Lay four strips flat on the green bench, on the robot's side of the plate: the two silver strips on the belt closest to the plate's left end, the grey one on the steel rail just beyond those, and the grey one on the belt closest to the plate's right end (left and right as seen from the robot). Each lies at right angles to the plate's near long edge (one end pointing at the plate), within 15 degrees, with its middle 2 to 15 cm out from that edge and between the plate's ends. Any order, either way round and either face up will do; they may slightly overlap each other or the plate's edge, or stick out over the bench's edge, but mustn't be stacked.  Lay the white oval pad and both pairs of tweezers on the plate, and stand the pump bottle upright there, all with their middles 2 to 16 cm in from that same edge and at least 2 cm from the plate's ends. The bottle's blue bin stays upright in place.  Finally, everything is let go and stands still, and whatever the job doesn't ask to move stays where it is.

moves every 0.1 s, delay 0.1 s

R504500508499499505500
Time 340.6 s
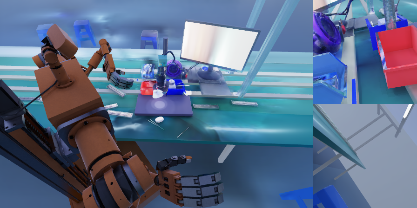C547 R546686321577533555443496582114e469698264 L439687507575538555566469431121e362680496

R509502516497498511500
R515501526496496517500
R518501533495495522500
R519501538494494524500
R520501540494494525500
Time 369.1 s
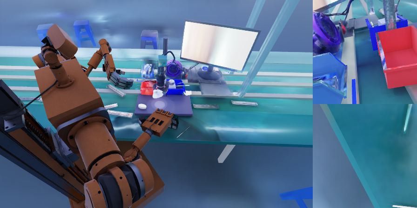C547 R500710389492599489401491491080e430684270 L439687507575538555566469431121e362680496

R500503500
R500502499
R500502499500501500500
R500502500
R500502500
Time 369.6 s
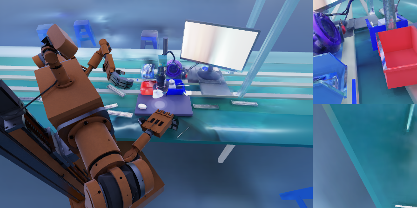C547 R501711389492599489401491492080e430685269 L439687507575538555566469431121e362680496

R500503500
R500503500
R500503500
R500502500
R500502500
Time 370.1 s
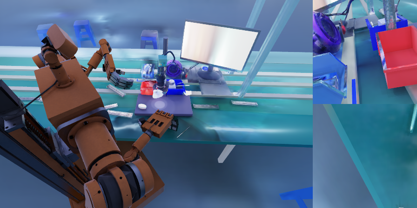C547 R500712389492599489401491492080e431685268 L439687507575538555566469431121e362680496

R500503500
R500500500
R500500500
hold
hold
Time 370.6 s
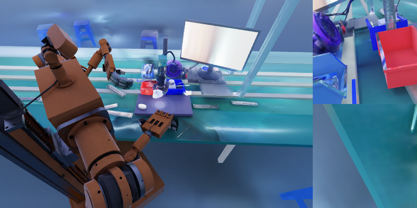C547 R500712389492599489401491492080e431685268 L439687507575538555566469431121e362680496

R496500495
R493499491
R490500488
R488500486
R486500487
R485501488
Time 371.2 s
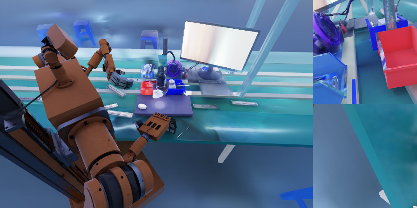C547 R496713384492599488401491493080e429682262 L439687507575538555566469431121e362680496

R484501491
R484501493
R486501494
R488501496
R493500498
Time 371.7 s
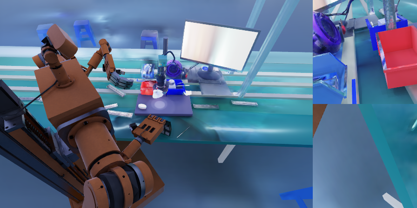C547 R488713380492599489401491492080e426678255 L439687507575538555566469431121e362680496

R498498499
R502493500
R504488500
R503484500
R501483500
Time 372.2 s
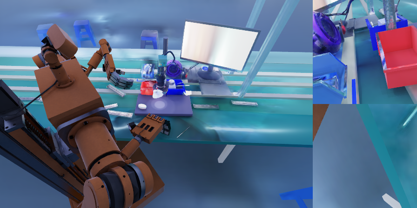C547 R488709380491599489401490492080e424677255 L439687507575538555566469431121e362680496

R500490500
R500498500
hold
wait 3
R501500509503496500495
R502500516505491500495
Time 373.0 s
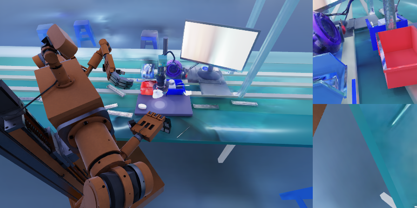C547 R488705381492599490401491490073e429679256 L439687507575538555566469431121e362680496

R504501526508485500491
R505501534510481501489
R505503535508480500496
R505503533507482500494
R503505526504486500500
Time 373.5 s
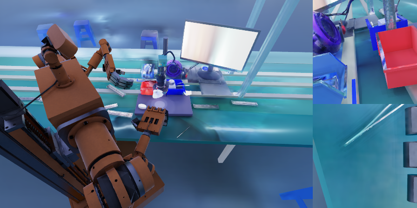C547 R489706396491600502408492461057e461694255 L439687507575538555566469431121e362680496

R503506519501490499500
R501503510500495500500
R501500503
hold
hold
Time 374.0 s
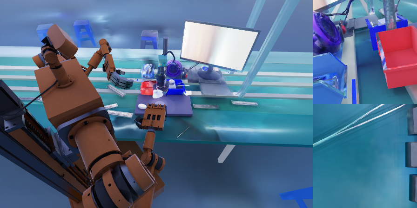C547 R489708402490599502414493450057e485696259 L439687507575538555566469431121e362680496

hold
R506506504500499500489
R511511509500499500489
R510513507
R503512504
R501508501
hold
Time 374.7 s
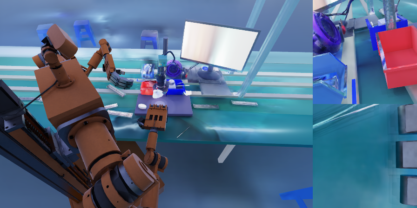C547 R492713405490599502414493449046e493695261 L439687507575538555566469431121e362680496

hold
hold
R500501500
R500502500
R500502500
R500502500
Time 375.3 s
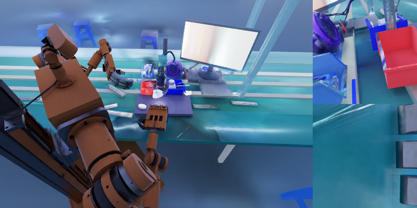C547 R492713405490599503414493450046e494695261 L439687507575538555566469431121e362680496

R500503500
R500503500
R500500500
R500500500
hold
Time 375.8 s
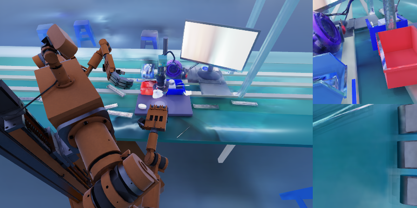C547 R492714405490599503414493450046e494695261 L439687507575538555566469431121e362680496

hold
R500501500500500500488
R500502500500500500488
R500503500500500500495
R500503500500500500490
R500503500
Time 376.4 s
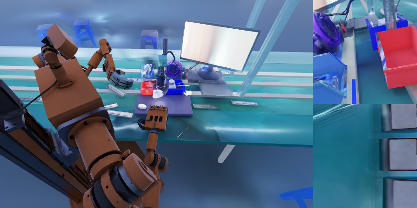C547 R492715405490599503414493450023e495695261 L439687507575538555566469431121e362680496

R501502500
hold
R500502500
R500503500
R500503500
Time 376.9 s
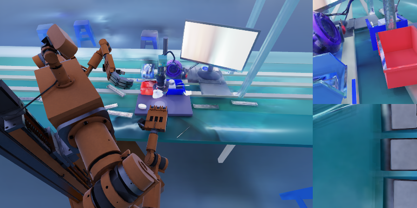C547 R492716405490599503414493450023e495695261 L439687507575538555566469431121e362680496

R500503500
R500502500
hold
R500502500500500499493
R500504499500500499493
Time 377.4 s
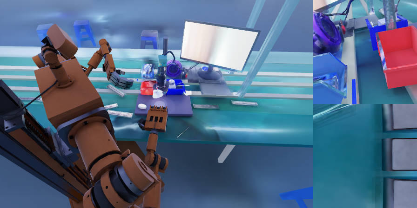C547 R492716405489599503414492450018e496694261 L439687507575538555566469431121e362680496

R500504499
R501502500
hold
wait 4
R500500500
hold
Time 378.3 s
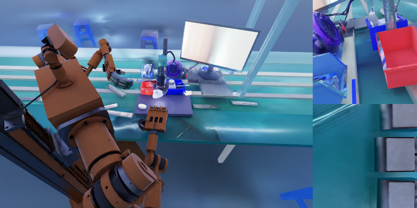C547 R492716405489599504414492449015e497694261 L439687507575538555566469431121e362680496

hold
hold
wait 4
R500494500
R500488500
R503485501
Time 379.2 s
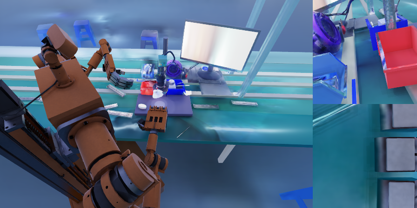C547 R492716405491600502414493450015e496695261 L439687507575538555566469431121e362680496

R507484503
R514487505
R517489507
R516491506
R512493504
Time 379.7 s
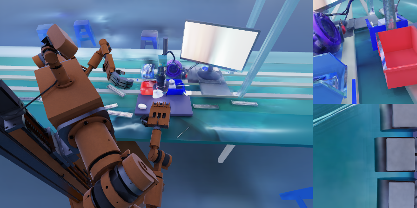C547 R498709407491600503414494449015e495695263 L439687507575538555566469431121e362680496

R506496502
R502499501
hold
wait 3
R506501502500502501500
R513501504501504501500
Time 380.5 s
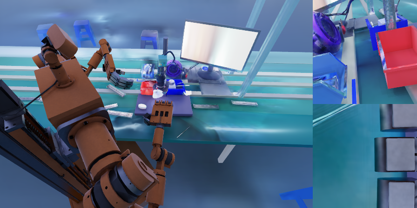C547 R501708408491600503414493450015e497695265 L439687507575538555566469431121e362680496

R521501508501505501500
R526501510500506500500
R531499515500508500500
R533498518500508500500
R533499520500507500500
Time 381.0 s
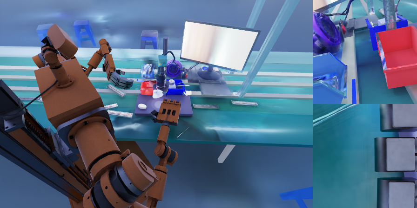C547 R514708413489599505409492460015e494696272 L439687507575538555566469431121e362680496

R534498522500507500500
R534497523500507500500
R533497524500507500500
R532497525499507499500
R532497525499506499500
